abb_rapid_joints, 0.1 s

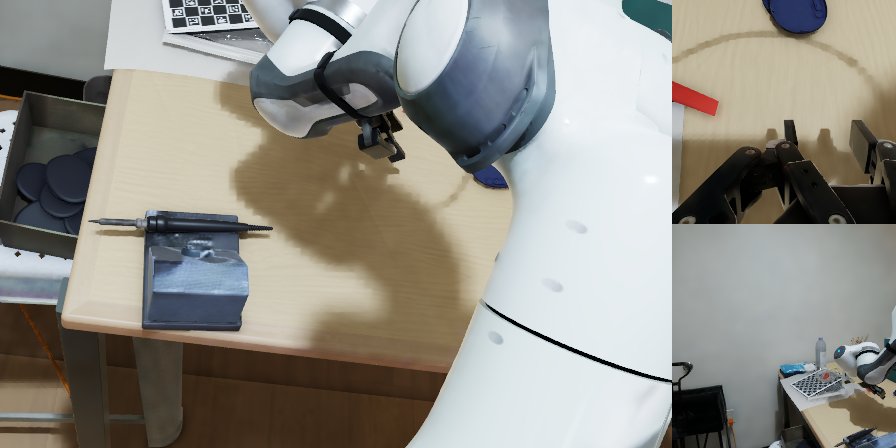R joints -35 48 20 -96 -69 117 -42, 563 -330 52, -23 -64 -74, -94 33 1, 43. Camera 39 193 867, 42 -40 -82, -34 -90 26
MoveAbsJ [-34.5,48.3,20.4,-96.3,-69.0,117.0,-42.3], vmax, fine, tool0;
g_MoveTo 42.9;

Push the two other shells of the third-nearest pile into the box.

MoveAbsJ [-38.0,46.2,19.5,-97.8,-70.3,120.3,-45.4], vmax, fine, tool0;
g_MoveTo 42.6;
